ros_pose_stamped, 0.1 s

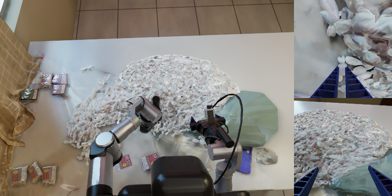R 438 -226 187, 81 11 -58, 14 -99 1, 103. L 434 38 14, 2 -1 -100, 71 -70 2, 15. Camera 22 56 1291, 43 0 -90, -4 -100 -1
right_pose: {position: {x: 0.4382, y: -0.2256, z: 0.1871}, orientation: {x: -0.885, y: -0.068, z: -0.459, w: 0.027}}
right_gripper: {position: 0.1034}
left_pose: {position: {x: 0.4343, y: 0.0382, z: 0.0142}, orientation: {x: 0.922, y: 0.388, z: 0.007, w: 0.006}}
left_gripper: {position: 0.0145}

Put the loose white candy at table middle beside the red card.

left_pose: {position: {x: 0.4330, y: 0.0393, z: 0.0212}, orientation: {x: 0.922, y: 0.387, z: 0.006, w: 0.006}}
left_gripper: {position: 0.0000}
